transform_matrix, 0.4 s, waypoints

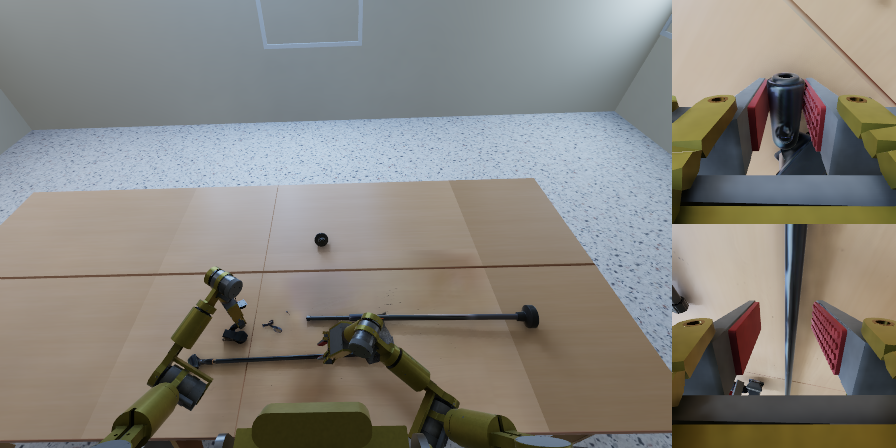R 431 39 68, 16 46 -87, -98 -3 -19, 39. L 569 370 30, 8 2 -100, -76 -64 -7, 24. Camera -71 -44 1213, 70 2 -71, -1 -100 -3
right matrix: 0.114 -0.981 0.159 0.431 -0.887 -0.028 0.462 0.039 -0.448 -0.193 -0.873 0.068; gripper: 0.039
left matrix: 0.641 -0.764 0.075 0.569 -0.767 -0.641 0.017 0.370 0.035 -0.068 -0.997 0.030; gripper: 0.024

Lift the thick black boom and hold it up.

right matrix: 0.127 -0.979 0.162 0.418 -0.885 -0.038 0.465 0.083 -0.448 -0.203 -0.871 0.068
left matrix: 0.642 -0.763 0.075 0.569 -0.766 -0.643 0.018 0.370 0.034 -0.069 -0.997 0.028; gripper: 0.000
